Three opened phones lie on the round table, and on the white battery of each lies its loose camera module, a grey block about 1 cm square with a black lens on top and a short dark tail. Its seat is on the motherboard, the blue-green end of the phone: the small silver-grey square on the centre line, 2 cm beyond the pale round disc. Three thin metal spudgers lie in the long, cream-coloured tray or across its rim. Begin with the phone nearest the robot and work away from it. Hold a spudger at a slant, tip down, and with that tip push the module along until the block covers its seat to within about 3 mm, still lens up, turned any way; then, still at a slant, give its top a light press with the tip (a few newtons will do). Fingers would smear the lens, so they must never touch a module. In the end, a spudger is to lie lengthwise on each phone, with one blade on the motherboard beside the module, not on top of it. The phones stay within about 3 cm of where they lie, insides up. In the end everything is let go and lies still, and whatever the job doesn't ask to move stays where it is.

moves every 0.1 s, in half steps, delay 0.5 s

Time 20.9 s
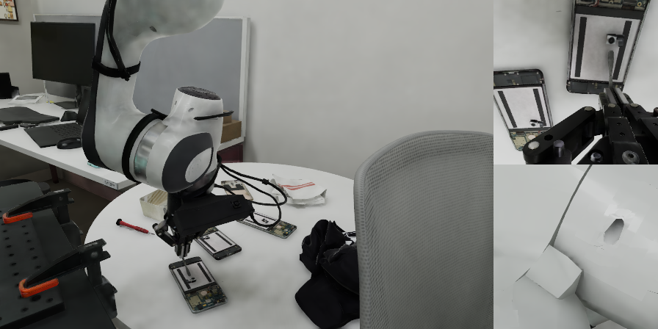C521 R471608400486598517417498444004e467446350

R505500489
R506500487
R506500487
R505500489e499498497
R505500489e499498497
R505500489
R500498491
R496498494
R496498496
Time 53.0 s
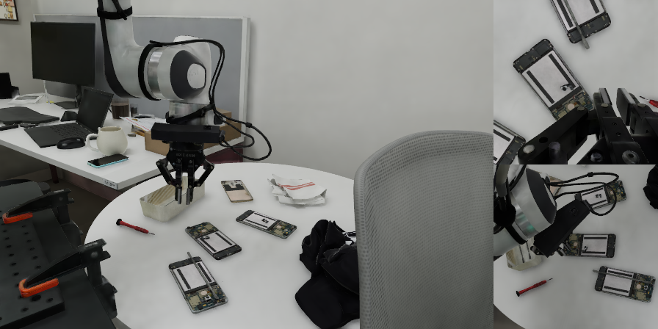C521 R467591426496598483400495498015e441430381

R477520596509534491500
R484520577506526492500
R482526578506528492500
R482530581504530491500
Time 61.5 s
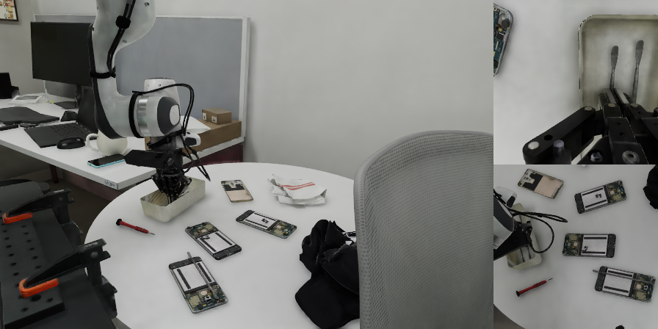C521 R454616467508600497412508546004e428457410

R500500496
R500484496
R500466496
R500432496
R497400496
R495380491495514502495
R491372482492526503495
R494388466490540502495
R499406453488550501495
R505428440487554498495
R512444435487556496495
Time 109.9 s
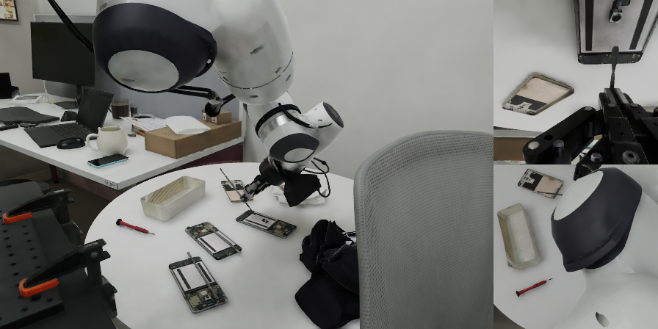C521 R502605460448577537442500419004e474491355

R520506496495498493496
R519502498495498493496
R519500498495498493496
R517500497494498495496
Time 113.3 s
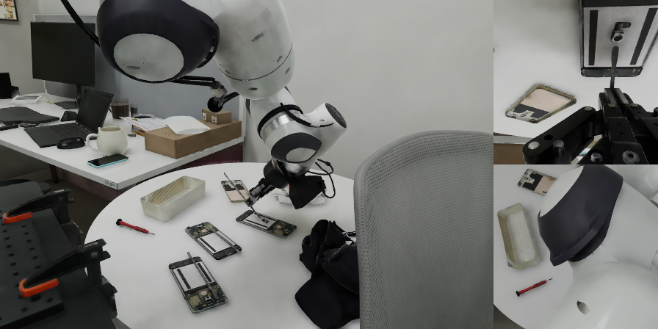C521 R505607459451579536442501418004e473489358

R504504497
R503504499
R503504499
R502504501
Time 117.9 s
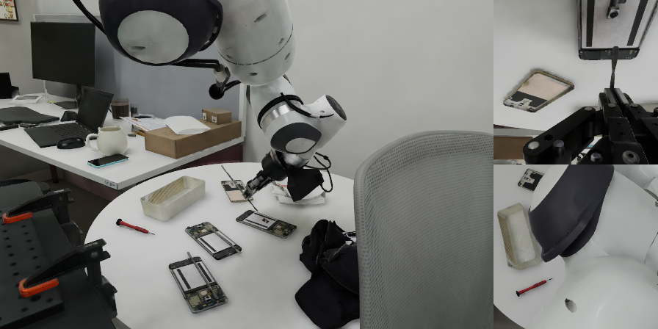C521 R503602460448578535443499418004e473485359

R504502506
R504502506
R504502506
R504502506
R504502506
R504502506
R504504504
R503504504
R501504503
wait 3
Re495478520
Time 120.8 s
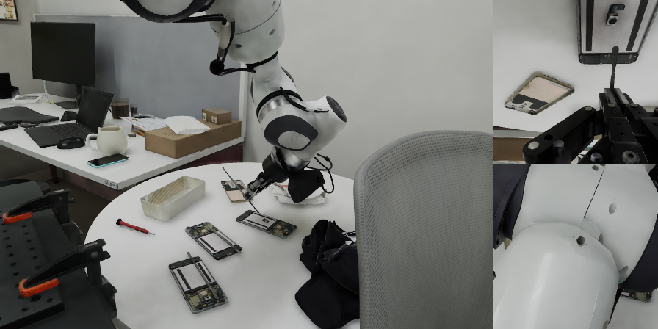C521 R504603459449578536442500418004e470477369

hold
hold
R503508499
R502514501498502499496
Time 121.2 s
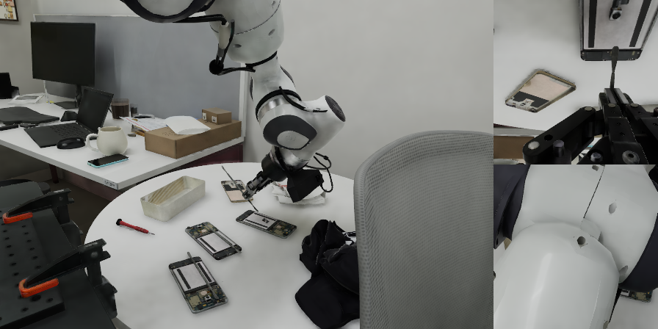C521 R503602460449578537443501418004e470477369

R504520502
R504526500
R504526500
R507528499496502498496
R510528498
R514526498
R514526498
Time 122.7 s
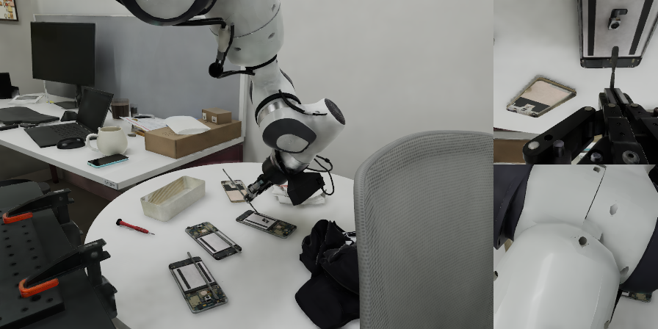C521 R504604459451579537441501419004e470478369

R503508504
hold
hold
R500496496
R498496495
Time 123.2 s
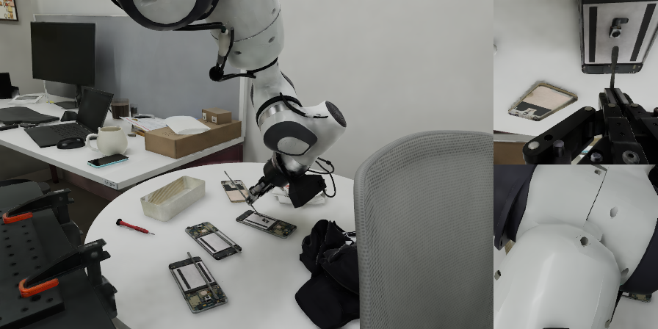C521 R505606459451579537441501419004e470480370

R498496495
R496496496
R496496496
R496496496
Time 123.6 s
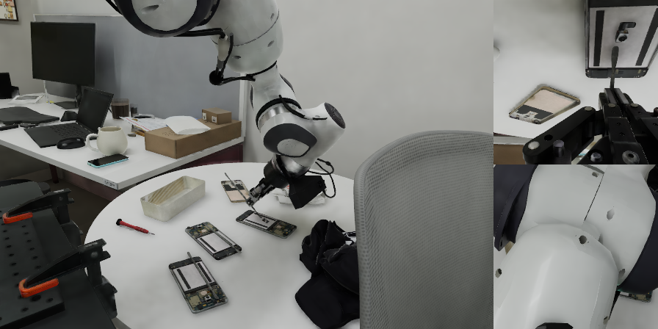C521 R506607460452580537441502419004e470481370

R497496496
R497496496
R499496497
R499496497
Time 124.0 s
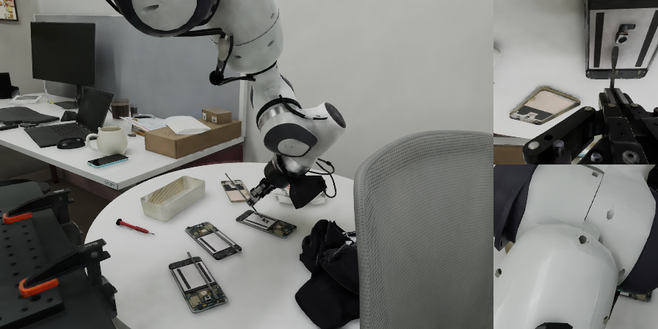C521 R506607460452580537441502419004e470481370

R499496497
R498496499
hold
hold
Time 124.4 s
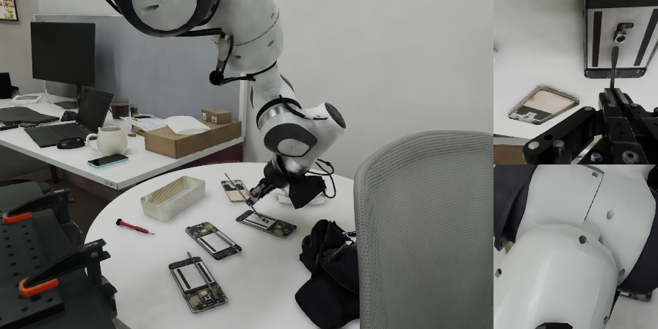C521 R506607460452580536441501419004e470481370

hold
hold
hold
hold
hold
R501500498
R504502496
R506502496
R504502496
R504502497
R504502497
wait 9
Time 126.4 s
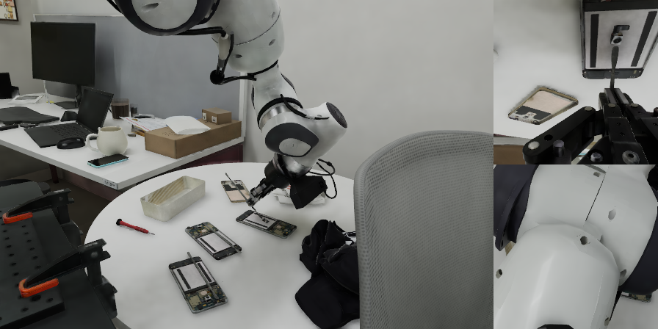C521 R506607459451580536441501419004e470481370

R504504500
R504504500
R504504500
R504504502
R504504502
R504504502
R504504502
R504504502
R501504503
R501504503
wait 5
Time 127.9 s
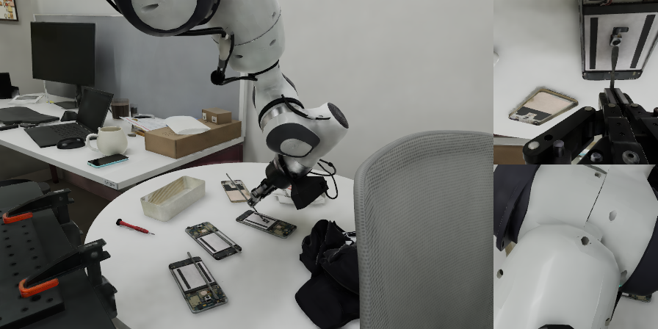C521 R507607458451580536441501419004e470481370

hold
hold
hold
hold
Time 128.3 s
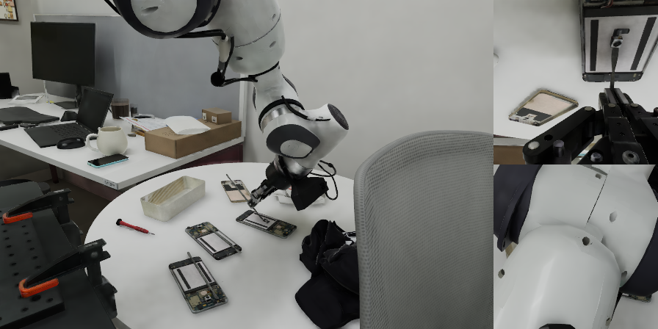C521 R507607459451579536441501419004e470482370

hold
R504498496498502499496
R511498492
R511498492
R508498493
R505498494
R502498496
R500498496
R500500496
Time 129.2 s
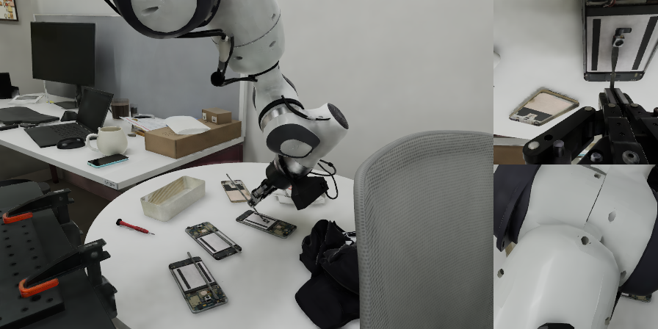C521 R507607459452580536441501419004e470482370

R500500496
hold
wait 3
R504498496501500498496
R510498494
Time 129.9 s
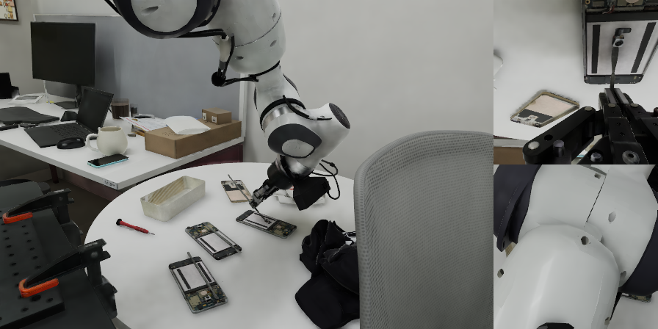C521 R508607458452580536441501419004e470482370

R511498492
R510498494
R506498496
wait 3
R505498498
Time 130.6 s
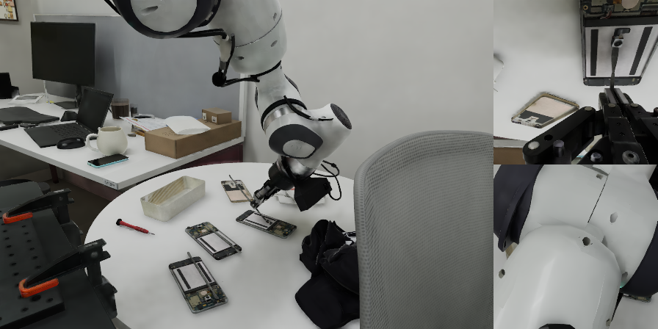C521 R509607457452580536440501420004e470482370

R510498494502498496496
R510498494
R508500493
R504500496
hold
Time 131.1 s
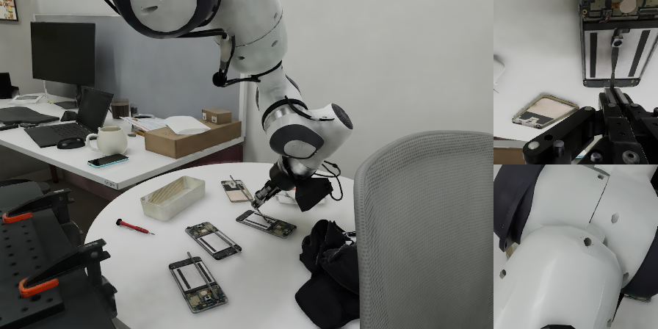C521 R510607457453580536440501420004e470482369

hold
hold
R506500496
R511500492
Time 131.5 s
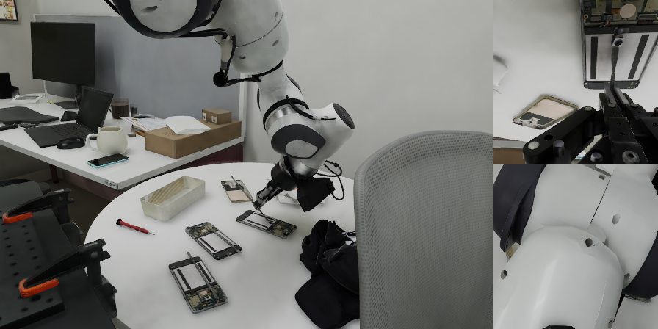C521 R511607456453580536441502420004e470482369

R511500492
R508500493
R504500497
hold
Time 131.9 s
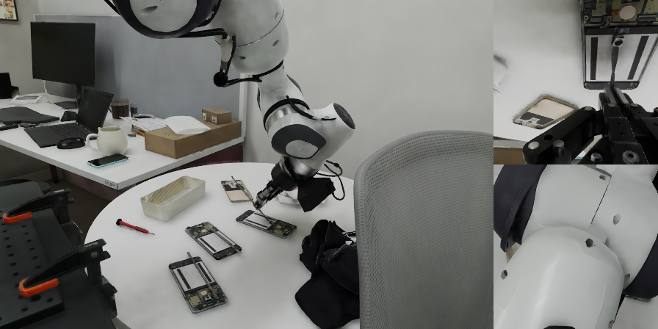C521 R511607456453581536441502419004e470482369

hold
hold
R505502498498502499496
R512502495498504499496
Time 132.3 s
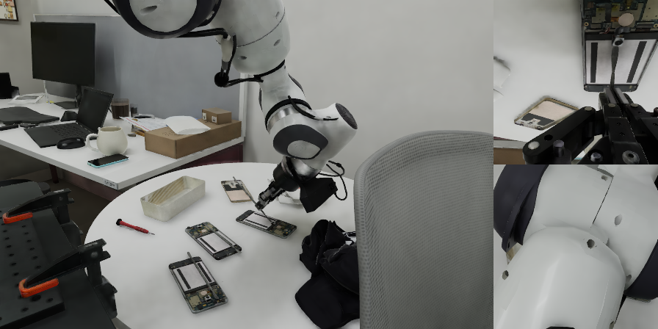C521 R512607455454581537441503419004e471482368

R512502495
R509502495
R504502500
hold
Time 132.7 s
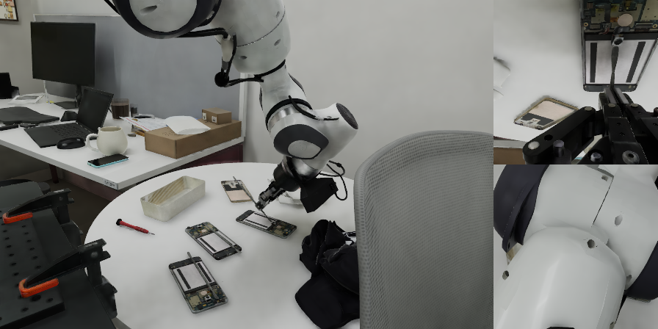C521 R512607455454581537441503419004e471482368

hold
hold
R505502498498504499496
R510502494
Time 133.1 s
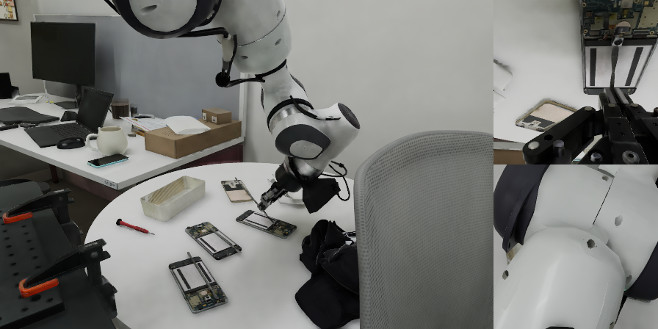C521 R514607454454581536441503420004e471482368

R511502492
R509500495
R505500498
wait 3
R505500498501502498496
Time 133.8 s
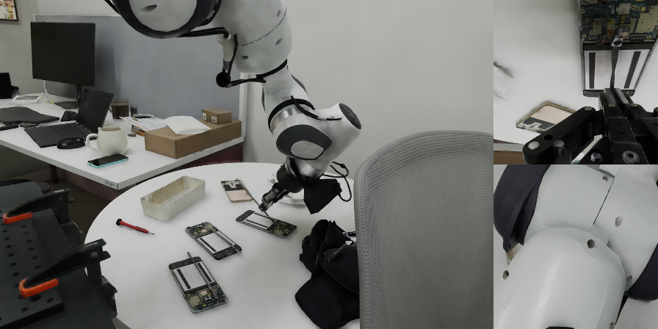C521 R515607453455581536440503420004e471482368

R510502494
R512502493
R510502494
R506502496
hold
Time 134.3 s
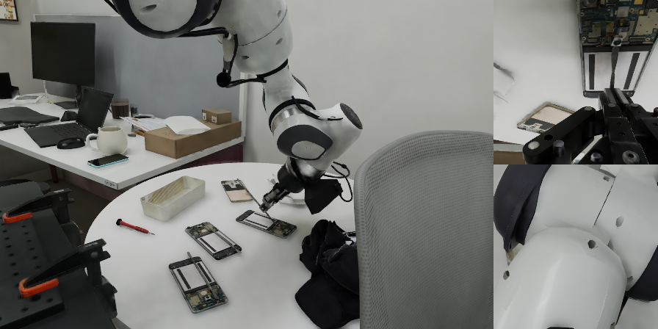C521 R515607453455582536440502420004e471482368

hold
hold
R505502498503498495496
R508502493504494493496
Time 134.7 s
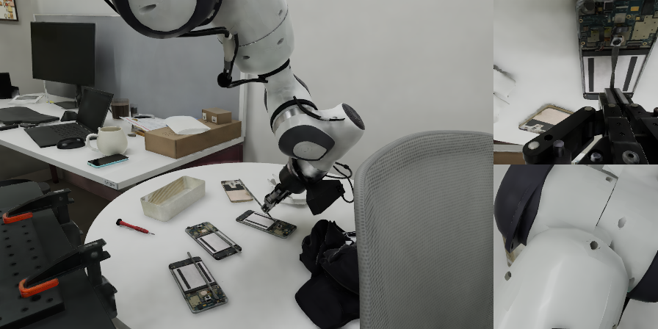C521 R516607452455582537439503421004e471482367

R509502491504494493496
R507502490503494495496
R504500493503496495496
R502500496
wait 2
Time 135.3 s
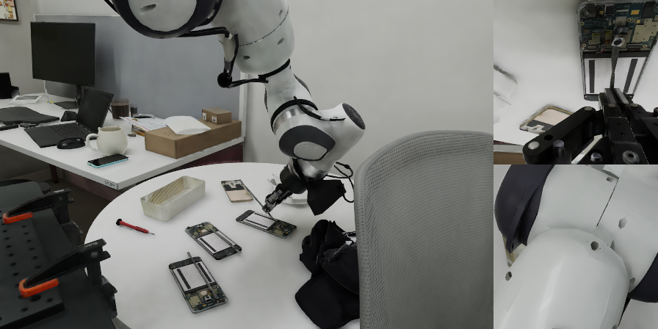C521 R517607451456582537439503420004e471482367

hold
R495500497
R495498497
R497496496
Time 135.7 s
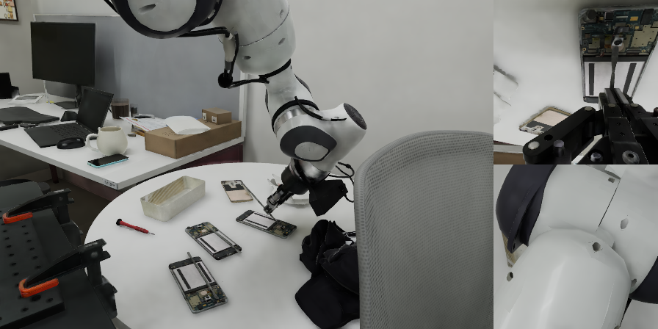C521 R518607451457582537440505420004e471482367

R497494496
R499494497
R498494499
R499496502
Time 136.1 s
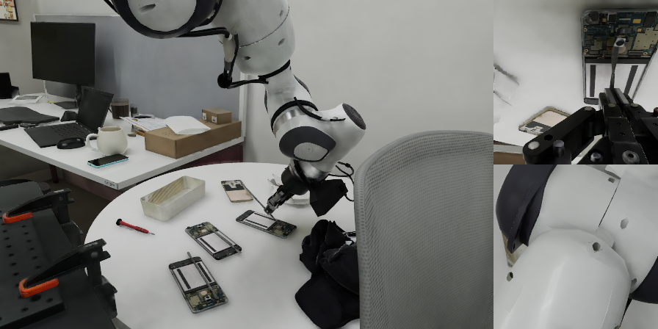C521 R518608451458583537441506419004e471482367

hold
hold
hold
hold
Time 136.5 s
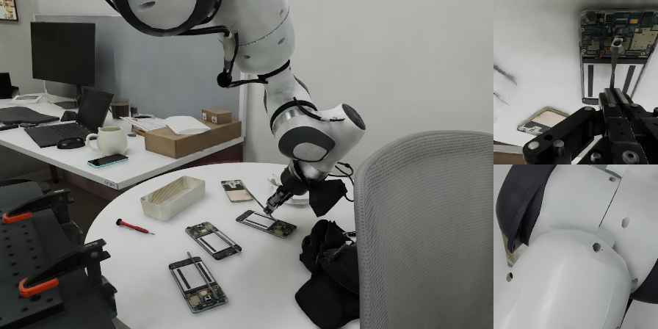C521 R518608450458583537441506419004e471481366

R502504501
R505506498
R505506498
R504506500
R504506500
R504506500
R504506500
R504506500
R504506502
R504506502
R504506502
R504504502
R504504502
R504502502
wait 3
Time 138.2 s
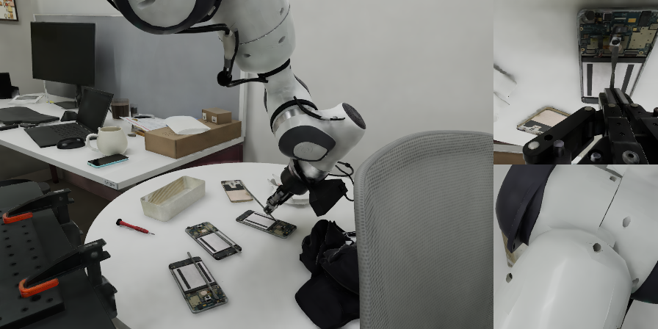C521 R518608450458583537441506419004e471481366

hold
R496498503
R496498503
hold
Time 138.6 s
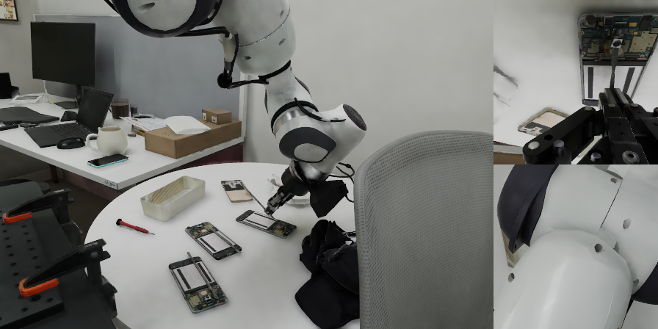C521 R518608450458583537441506420004e471482366

hold
hold
hold
hold
R505500494
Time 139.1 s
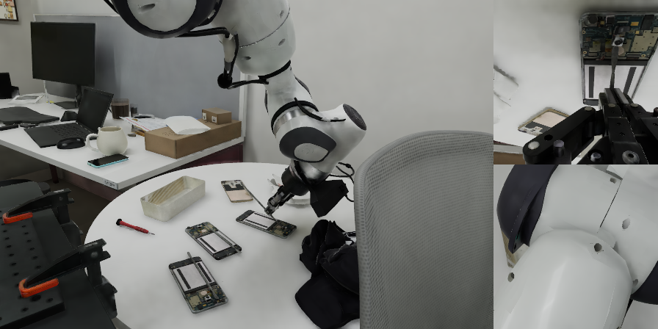C521 R518608450458583537441506419004e471482366

R510500489
R510500489
R508502488
R504502491
R502502492
R501502494
hold
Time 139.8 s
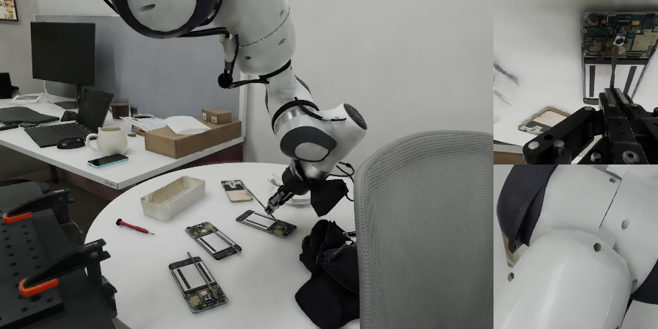C521 R518608450458583537441506419004e471482366

hold
hold
hold
hold
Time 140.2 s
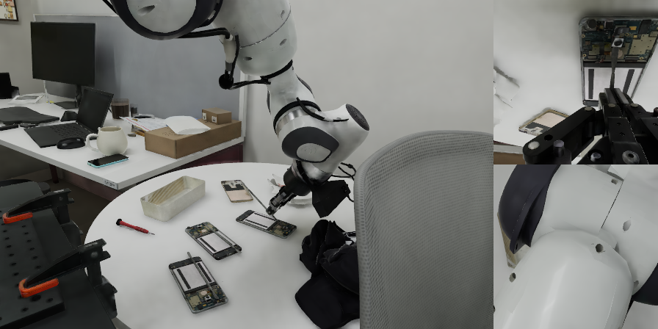C521 R519608449458583537441506419004e471482366

R495494502
R492490503
R492482503
R492474503501500503496
R497472501
R503470499502500501496
R505474498
R506480496503500499496
R506486496
R504490500503500499496
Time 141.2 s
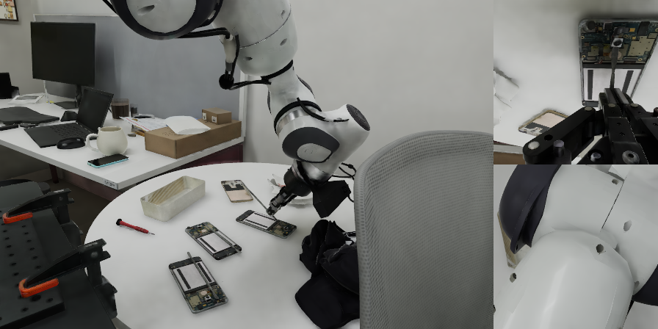C521 R519608449457583537441506419004e472482366

R502494501
R500496504
R500498504
R500498504
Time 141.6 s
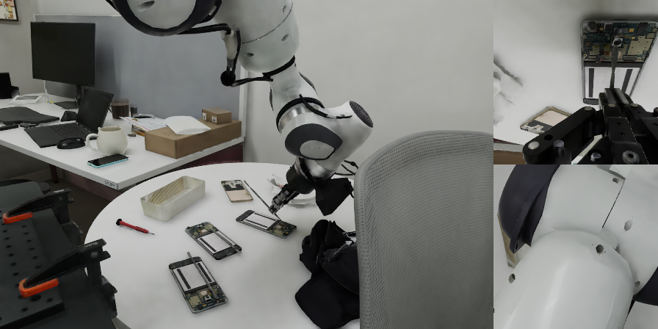C521 R521606449458583537442507419004e472481365

R500498504
R500498504
R500498504
R500498504
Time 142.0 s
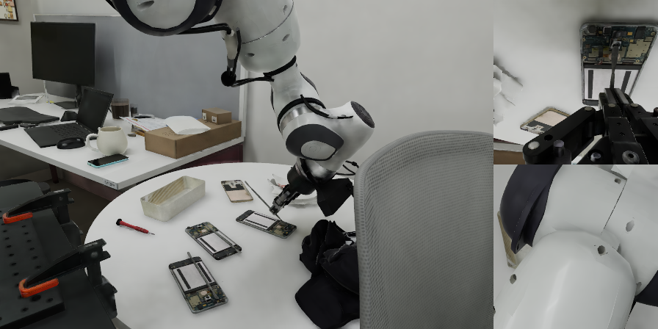C521 R521606448458583537442507419004e472481365

R500498504
R500498504
R500500504
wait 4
R500504500499502497496
R500506500
R500506500
R500504500
hold
hold
hold
R496502500
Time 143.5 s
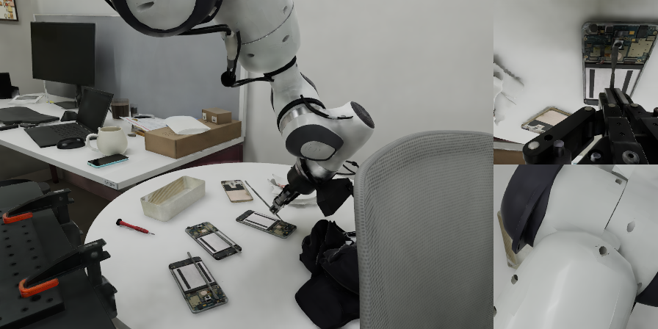C521 R521606448458582538442508419004e472481365

R496502500
R496500500
hold
hold
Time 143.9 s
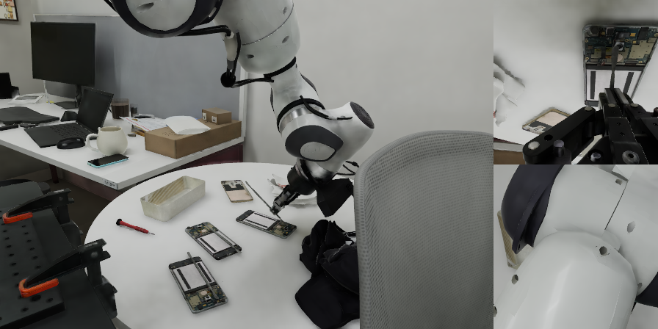C521 R522606449459583538441508420004e472482365

hold
R499498497
R500502496
R500508496
